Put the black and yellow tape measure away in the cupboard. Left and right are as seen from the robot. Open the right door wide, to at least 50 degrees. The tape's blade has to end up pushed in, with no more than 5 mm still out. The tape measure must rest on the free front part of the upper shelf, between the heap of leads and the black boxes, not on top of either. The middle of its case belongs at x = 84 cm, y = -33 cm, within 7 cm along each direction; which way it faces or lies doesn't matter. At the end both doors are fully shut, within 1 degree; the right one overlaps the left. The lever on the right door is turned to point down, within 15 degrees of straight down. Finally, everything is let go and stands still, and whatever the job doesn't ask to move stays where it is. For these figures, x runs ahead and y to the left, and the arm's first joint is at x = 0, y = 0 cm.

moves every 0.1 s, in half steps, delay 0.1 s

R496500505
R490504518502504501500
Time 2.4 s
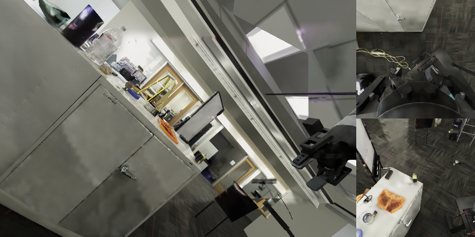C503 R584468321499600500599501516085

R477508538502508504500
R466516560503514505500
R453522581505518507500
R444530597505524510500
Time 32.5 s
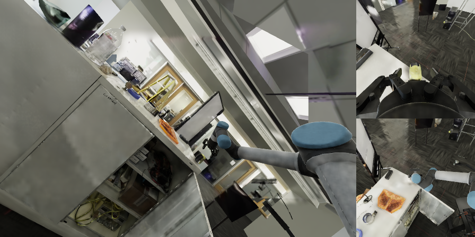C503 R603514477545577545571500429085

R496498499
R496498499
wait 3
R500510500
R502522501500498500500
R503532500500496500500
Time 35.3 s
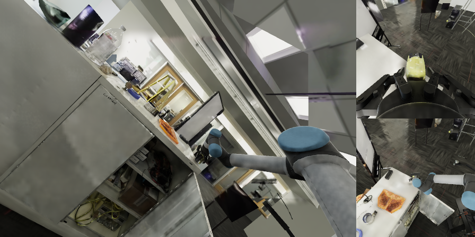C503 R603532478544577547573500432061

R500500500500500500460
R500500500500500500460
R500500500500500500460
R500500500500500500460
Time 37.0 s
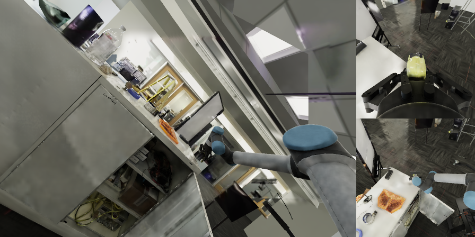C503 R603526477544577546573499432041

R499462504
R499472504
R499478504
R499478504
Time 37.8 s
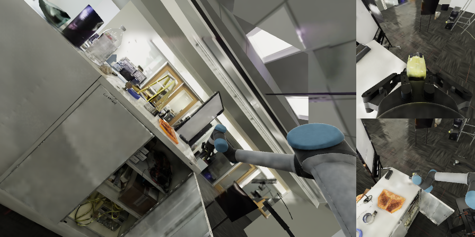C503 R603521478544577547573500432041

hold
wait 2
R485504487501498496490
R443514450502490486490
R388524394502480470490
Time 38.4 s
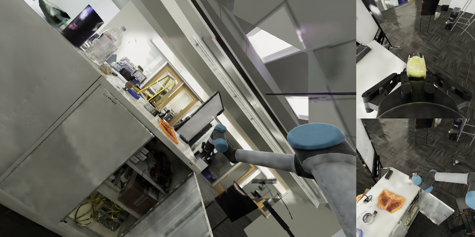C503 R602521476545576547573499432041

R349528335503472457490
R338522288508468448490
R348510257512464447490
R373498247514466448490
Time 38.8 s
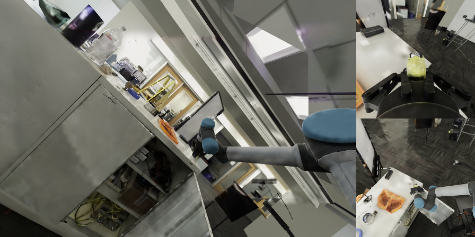C503 R573525440555557561582477447041

R407486264514470454490
R441480304515476462490
R471484373510484477490
R489492443504492490490
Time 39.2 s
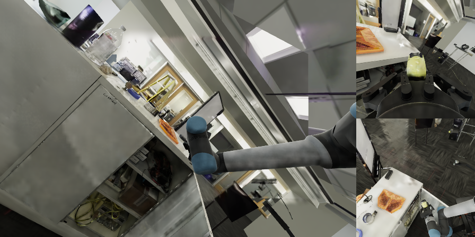C503 R560522406556539573582462457041

R496500486
hold
hold
hold
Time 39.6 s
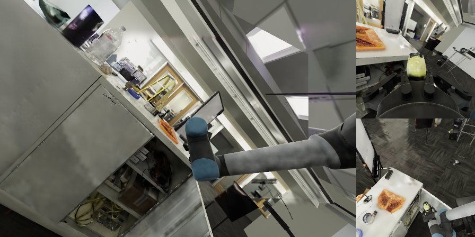C503 R559522402556537575582460458041

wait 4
R498514506499500502490
R486548528493498508490
R473594558485494514490
R460642588477490523490
R453676608475486529490
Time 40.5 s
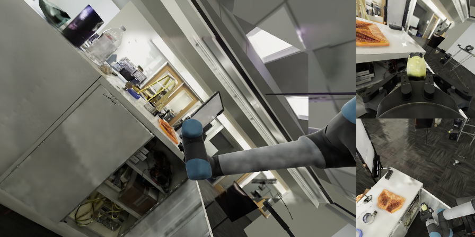C503 R556532408551544574585463463041

R448700617472482534490
R449710618474478536490
R453710611475474537490
R460698600480474535490
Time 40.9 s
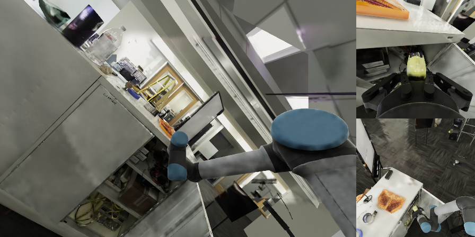C503 R546568428530565569595477479041

R467676583482476532490
R477646565489478528490
R486610546493482523490
R495570527497488513490
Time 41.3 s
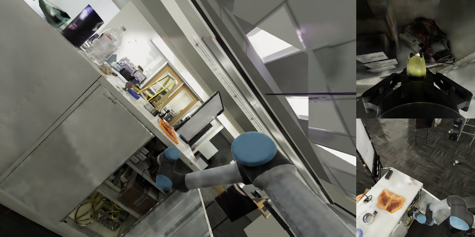C503 R539601443503576565600498498041

R499532513498496506490
R503510505
R505502504
R505502504
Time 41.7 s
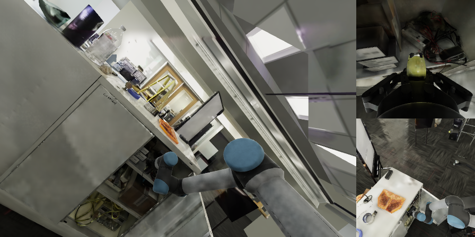C503 R539604445500577564600500500041

R505502504
R503502503
hold
hold
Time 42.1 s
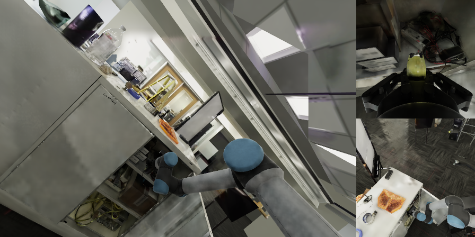C503 R539604445500577564600500499041

hold
R501504511
R500508524
R501510533
R500512530
R501510523
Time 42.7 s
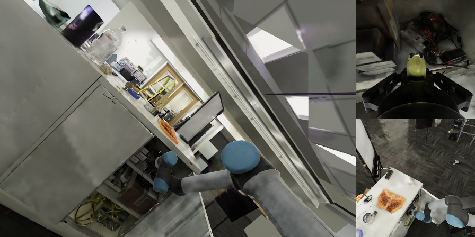C503 R539606449500577564600500499041

R500510521
R500510524
R500510527
R500510524
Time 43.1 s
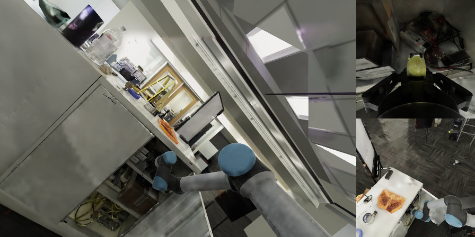C503 R539607454500577564600500499041

R501508520
R501510517
R501508517
R500508516
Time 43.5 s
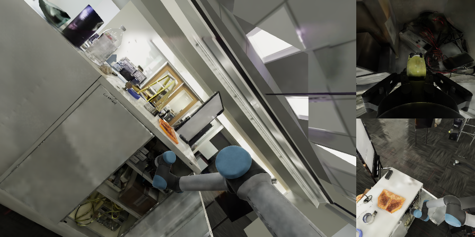C503 R539609458500577564600500499041

R501506514
R502506510
R502508507
R499510504
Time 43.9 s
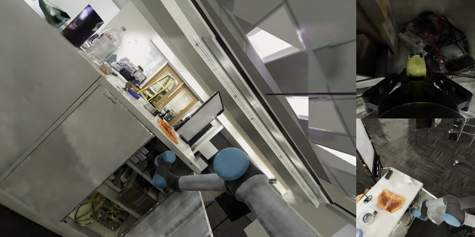C503 R539609460500577564600500499041

R499512504
R500510503
R500510503
R500508503
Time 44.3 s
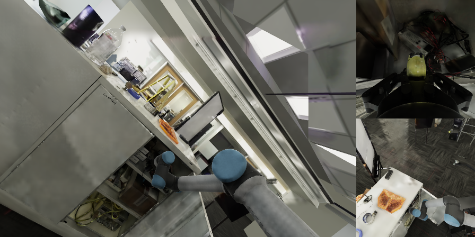C503 R539611461500577564600500499041

R500508503
R500506503
R500506503
R500506503
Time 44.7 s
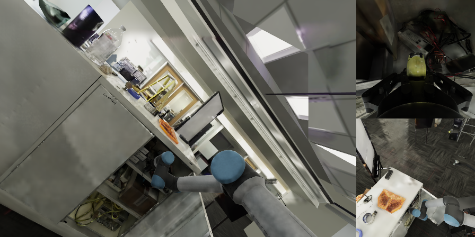C503 R539612462500577564600500499041

R502506501
R500506500
R500506500
R500506503
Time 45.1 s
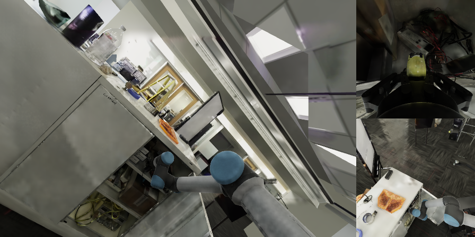C503 R539613462500577564600500499041

R500506503
R500508503
R500508500
R500506500
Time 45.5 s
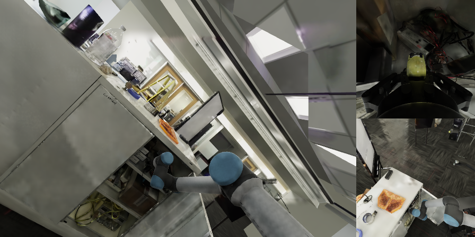C503 R539614463500577564600500499041

hold
hold
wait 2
R500502500500500500516
R500502500500500500516
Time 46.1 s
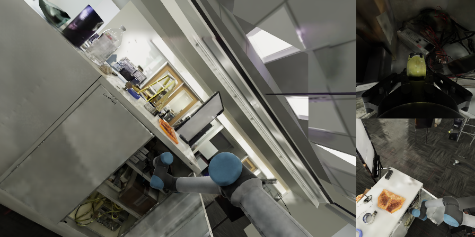C503 R539614463500577564600500499041

R500502500500500500516
R501502498500500500511
hold
hold
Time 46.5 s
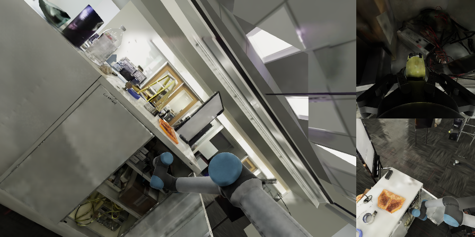C503 R539614463500577564600500499057

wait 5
R499498489
R500494476
R498490469
R495484469
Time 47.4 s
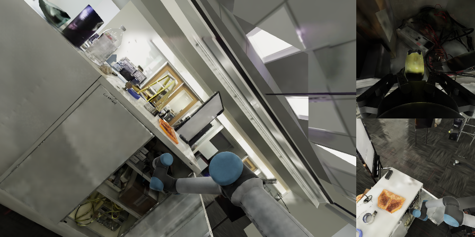C503 R540615460500577564600500499057

R494482471
R494482476
R493476481
R492472479
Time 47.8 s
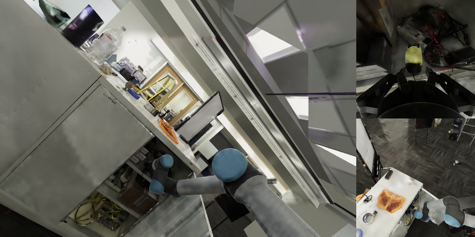C503 R540614454501577564600500499057

R491468476
R491468476
R491466476
R491466476
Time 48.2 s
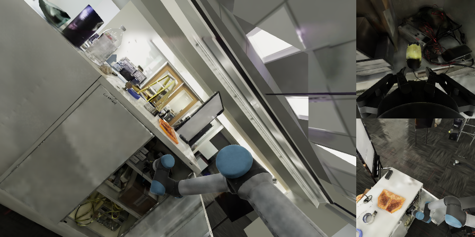C503 R540611450501577564600500499057

R491468476
R492472482
R492470485
R492466485
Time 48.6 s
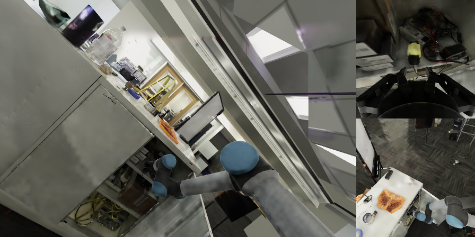C503 R540608445501577564600500499057

R492460482
R493460481
R492462482
R492472491
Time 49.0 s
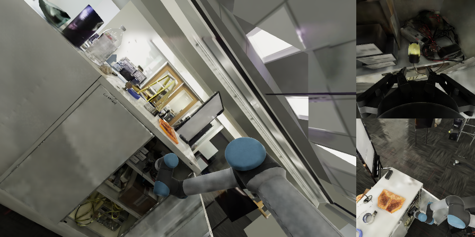C503 R540604441501577564600500499057

R491480498
R492486503
R492486503
R495492503
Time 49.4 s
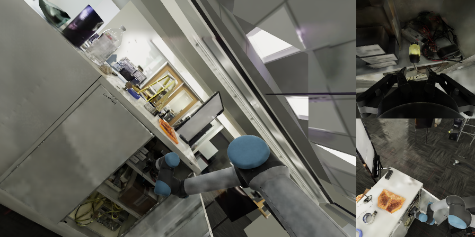C503 R540602440500577564600500499057

R499494502
R499496502
hold
hold
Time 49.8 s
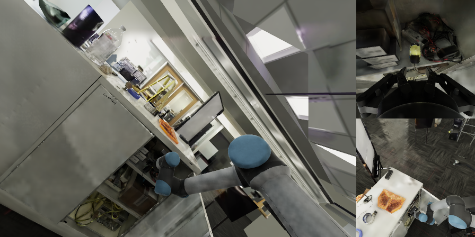C503 R539601441500577564600500499057

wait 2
R501492496497498497500
R506464487495496493500
R514426472491492486500
R524388452486488482500
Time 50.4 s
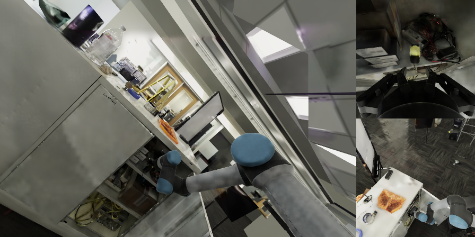C503 R540597439501578563600498501057

R537364428480486477500
R548352403479484476500
R559352384477482475500
R567362372479480476500
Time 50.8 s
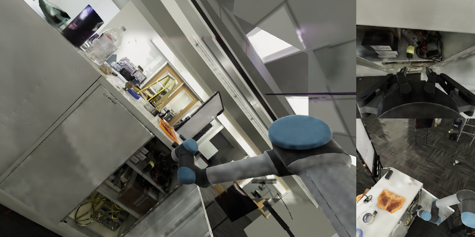C503 R547573425507584553598485511057

R571380368479482476500
R567404375480484480500
R557430396485488484500
R537458431489492491500
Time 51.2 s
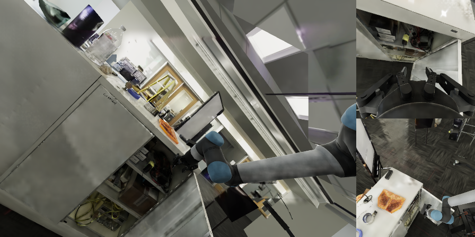C503 R559552403514589543593473524057

R516484469495496496500
R505498491
R501504498
R503504497
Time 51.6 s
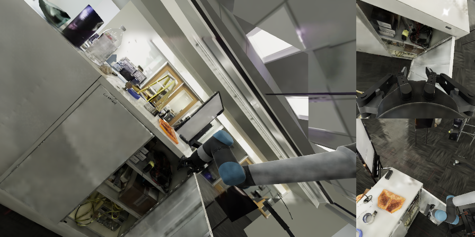C503 R562548397515590541592472527057

R503504497
R504504498
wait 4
R517502502497502500500
R564504503487506502500
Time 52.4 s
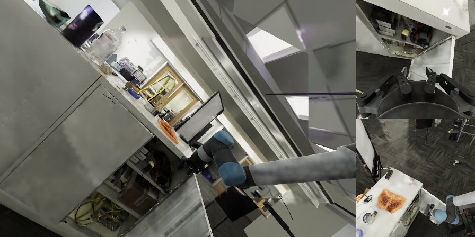C503 R563548396516590541592472527057

R626502499474512509500
R676498487463518515500
R698494466460522524500
R695490445461524529500
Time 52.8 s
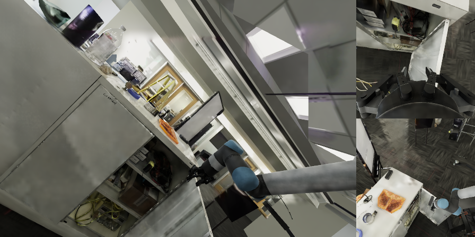C503 R586549395512596523596482524057

R674484429465526536500
R640480426471526536500
R599480436482522532500
R557486457490514520500
